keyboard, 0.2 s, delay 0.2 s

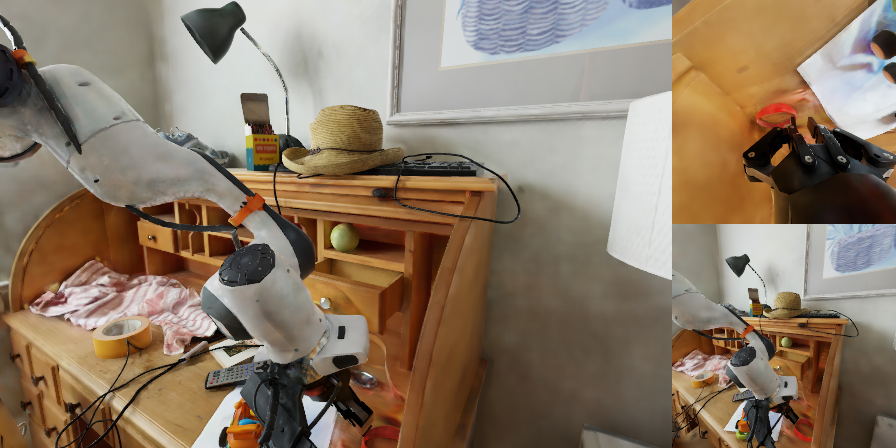R 36 416 461, 40 87 29, -59 1 81, 28. Camera 454, 0 20 98, 100 0 0

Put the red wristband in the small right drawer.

> r1 x1
